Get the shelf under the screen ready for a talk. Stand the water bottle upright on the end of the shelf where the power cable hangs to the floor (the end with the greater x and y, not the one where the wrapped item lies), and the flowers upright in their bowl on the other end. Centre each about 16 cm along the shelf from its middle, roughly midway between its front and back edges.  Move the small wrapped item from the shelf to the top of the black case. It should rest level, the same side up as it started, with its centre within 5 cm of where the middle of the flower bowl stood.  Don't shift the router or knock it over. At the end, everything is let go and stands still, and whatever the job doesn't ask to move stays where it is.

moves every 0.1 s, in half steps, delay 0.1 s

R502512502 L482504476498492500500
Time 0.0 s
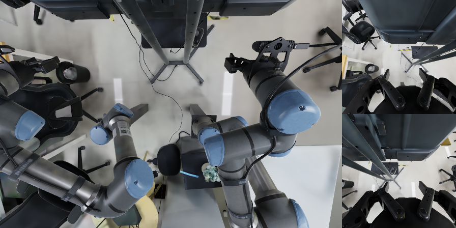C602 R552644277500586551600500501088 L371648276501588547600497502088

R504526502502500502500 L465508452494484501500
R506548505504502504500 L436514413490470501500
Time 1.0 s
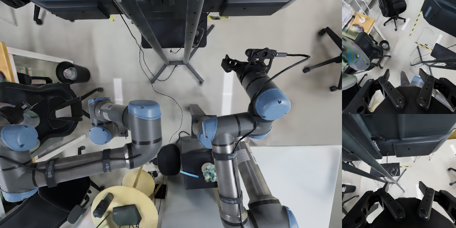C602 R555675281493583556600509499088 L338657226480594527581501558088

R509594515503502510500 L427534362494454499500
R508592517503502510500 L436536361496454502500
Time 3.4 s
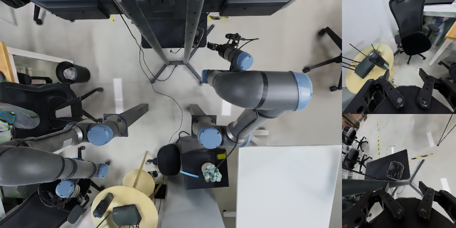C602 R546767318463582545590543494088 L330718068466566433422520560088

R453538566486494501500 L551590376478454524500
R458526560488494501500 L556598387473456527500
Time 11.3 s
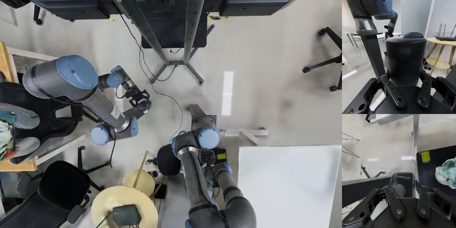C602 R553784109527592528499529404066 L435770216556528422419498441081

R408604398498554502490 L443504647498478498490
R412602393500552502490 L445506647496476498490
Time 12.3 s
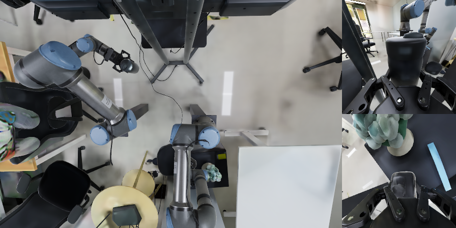C602 R527821074536593509450528418066 L413774282582527449448498415081

R498510500 L496502518496494500490
L502500496
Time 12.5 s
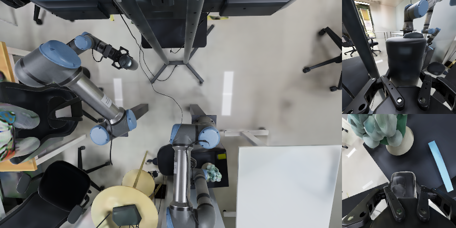C602 R527822074536593509450528418066 L412774284583527451450498413081

L502500496
hold
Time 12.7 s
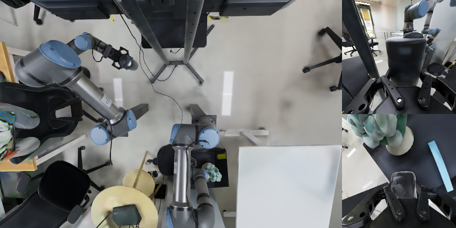C602 R526823074536593509450528418066 L412774284583526451450497413081

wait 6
R500500500500500500521 L495504526500494500490
R500502500500500500521 L489508551500490500490
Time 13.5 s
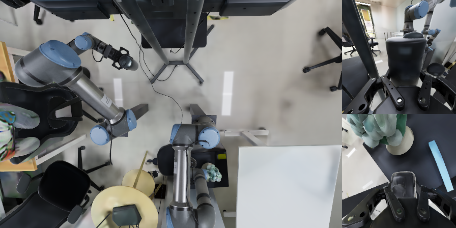C602 R526823074536593509450528418066 L412774285584526452451497413081

R500502500500500500521 L478512596500478502490
R500502500500500500514 L472512622500472502490
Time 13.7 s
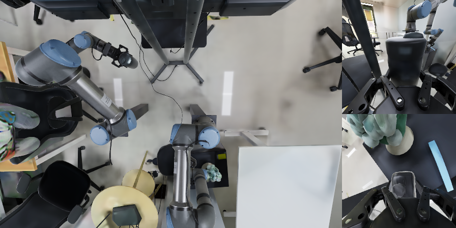C602 R526823074536593509450528418087 L411775292586526456455497411081

R492478499 L470512644500468502490
R484456496 L473510648500468500490
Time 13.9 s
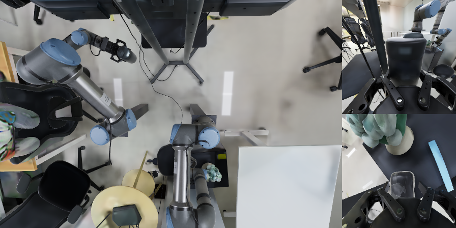C602 R526822074536593509450528418087 L408776305590527465465496406081

R481420486505506492500 L481508651500466500490
R482402476508512485500 L487504651500466500490
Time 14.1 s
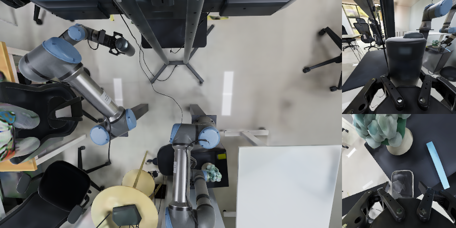C602 R524816073537593510449529419087 L406777319593527475475496403081

R502406456515526469500 L499498651500466502490
R522422444520534458500 L511492650500466502490
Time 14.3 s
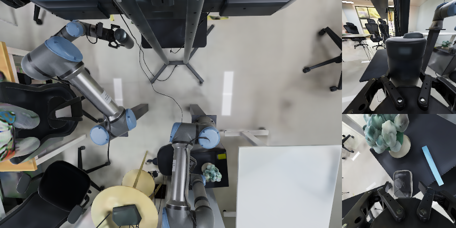C602 R523807070544589511447536423087 L405777333595527485486496401081

R543448436527538448500 L548488627500470502490
R547462436529536447500 L578488604500476500490
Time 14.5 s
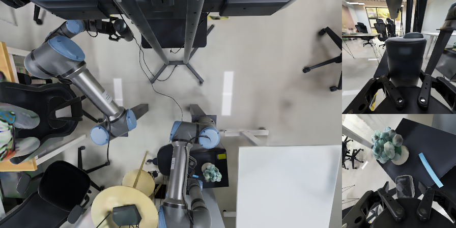C602 R527801064559580511445550434087 L407776346596528496497496400081

R550476439531534447487 L609492557500486500490
R548478439533534447487 L616494528500494500490
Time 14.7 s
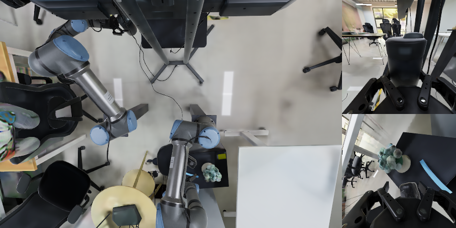C602 R532799058573567511448565445086 L417776353596527501502496400081

R548480441531532449477 L612498501
R544482442531530451489 L603498496
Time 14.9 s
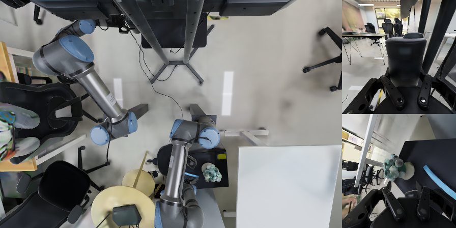C602 R536797053584553509455579458073 L428776353596528501502495400081

R535486455524522462485 L593498491
R525490468519516472495 L589498491
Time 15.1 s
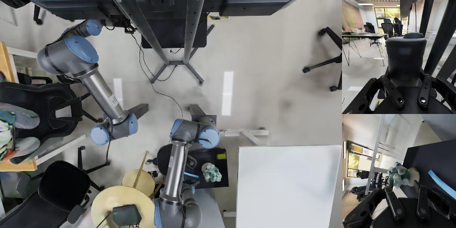C602 R540795048591540506464588469063 L436776352596528501502495400081

R512496485507508487495 L575502491
R507500495503504494500 L565510490
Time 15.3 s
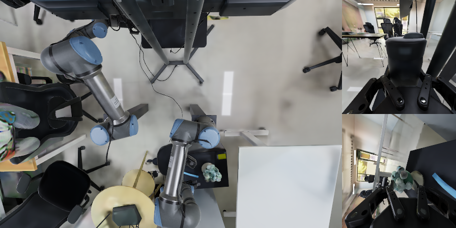C602 R541795046594535504468591473058 L444777351596528501502495400081

R500500500 L539516494
L519522496
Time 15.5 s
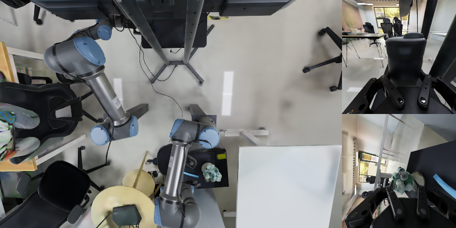C602 R541795046594535504468591472058 L449778350596528501502495400081

L502514500
L500506502
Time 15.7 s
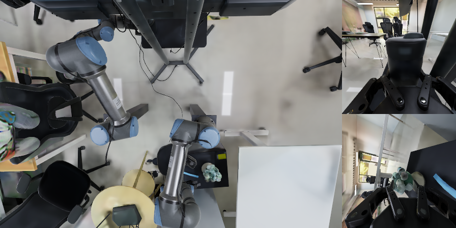C602 R541795046594535504468591473058 L449780350596528501502495400081

hold
hold
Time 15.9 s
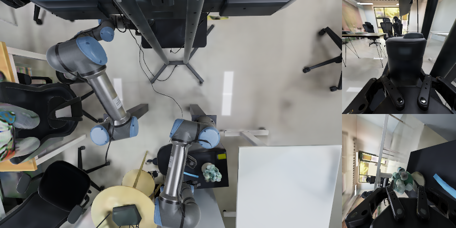C602 R541795046594535504468591473058 L449780350596528501502495400081

R518510498 L500500502502500500514
R536520498 L500502502502500500508
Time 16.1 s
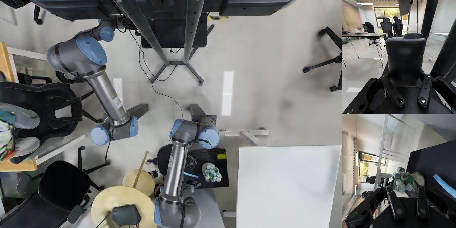C602 R541795046594535504468591473058 L449780350596528501502495400081

R552528499502498500500 L502502502502500500508
R556528500 L500500500500500500505
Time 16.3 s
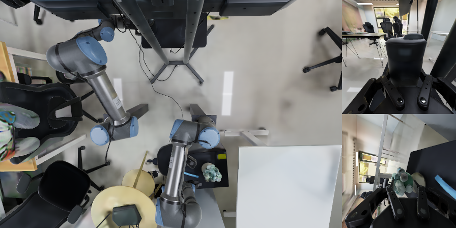C602 R546798046594535504468591473058 L449780350596528501502496400088

R556526502 L480498500
R554522501 L458496498
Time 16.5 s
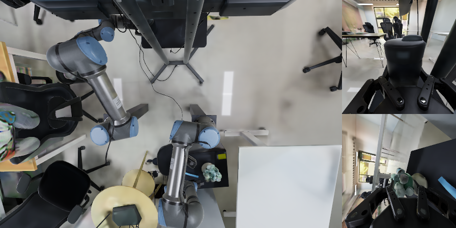C602 R551800045594535505468591473058 L448780350596528501502496400088

R550518505 L426490501
R548518503 L412486499
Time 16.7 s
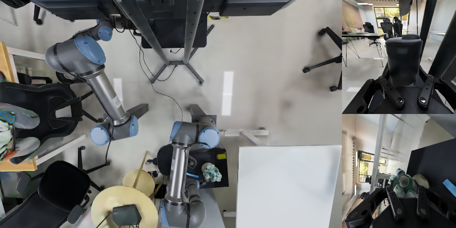C602 R556802046594535505468591473058 L443780350596527501502495400088

R534514503 L389486505
R522510502 L377490506
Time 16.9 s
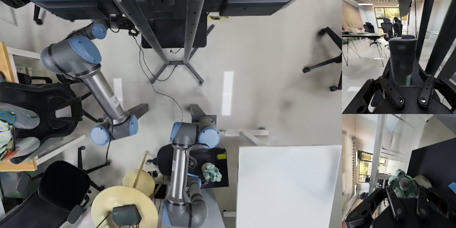C602 R559803046594535505468591473058 L434779350596527501502495400088

R510504501500500500460 L368492509
R508502501500500500460 L371496505
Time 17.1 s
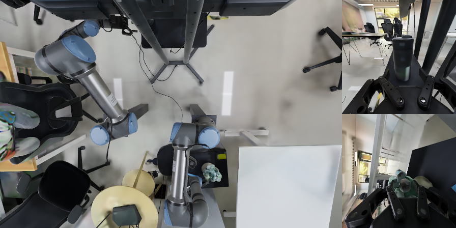C602 R560804046594535505468591473056 L421777351596528501502496400088

R504500500500500500460 L399498504
R502500500500500500461 L425498503
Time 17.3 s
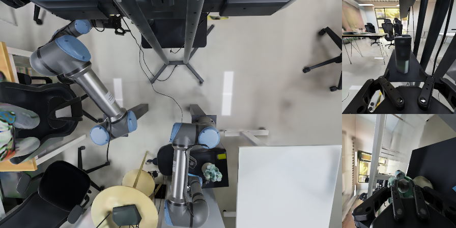C602 R561804046594535505468591473036 L410777352596528501502496400088

R502500500500500500464 L466500501
R502500500500500500464 L484502500
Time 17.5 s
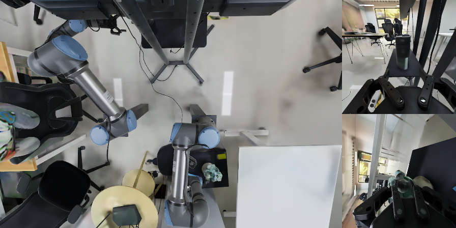C602 R561804046594535505468591473036 L406777352596528501502496400088

R502484500500500498464
R500468500
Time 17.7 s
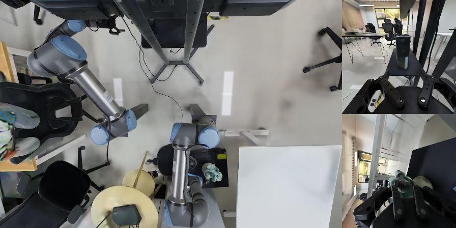C602 R561803046594535505468591473036 L406777352596528501502496400088

R500450500
R498444498
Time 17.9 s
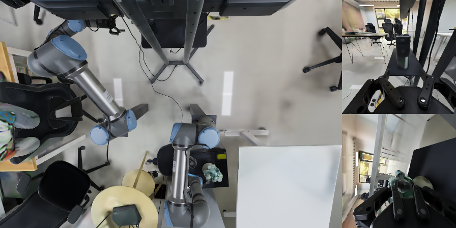C602 R561799046594534505469591473036 L406777352596528501502496400088

R498462498
R498482496
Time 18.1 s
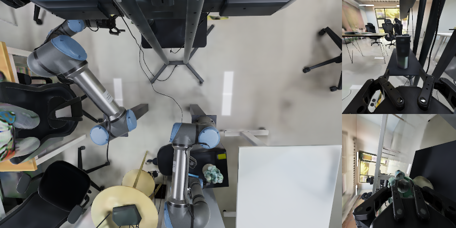C602 R561795047594534505469591473036 L406777352596528501502496400088

R500496498
hold
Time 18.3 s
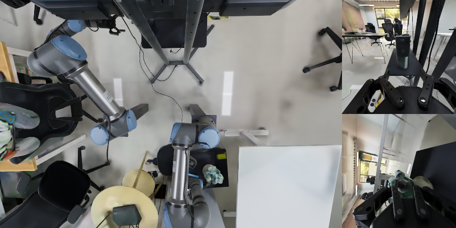C602 R561795046594534505469591473036 L406777352596528501502496400088

hold
R500498496
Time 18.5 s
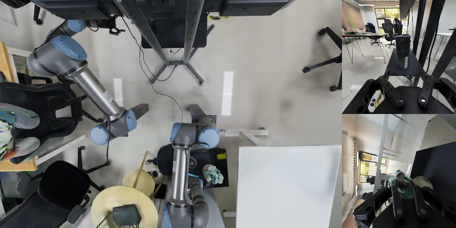C602 R561795047594534505468591473036 L406777352596528501502496400088

R500498498
R500498498
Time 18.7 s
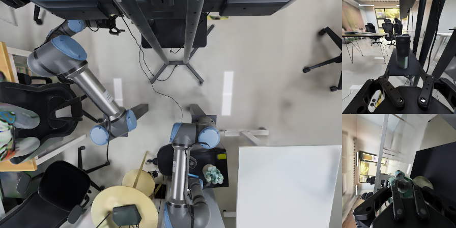C602 R561795046594534505469591473036 L406777352596528501502496400088

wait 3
R504478520500498502490 L497498472500500504500
R506456541500496502490 L494498443499502508500
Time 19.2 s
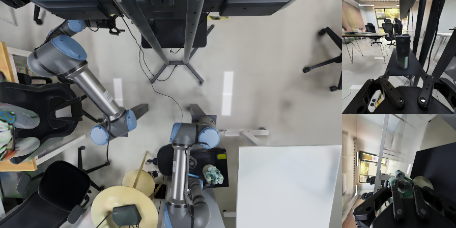C602 R561794047594534505469591473036 L406778351596528501502496400088

R513420574500492502490 L494496395500504516500
R517400592500490500490 L497496371500506520500
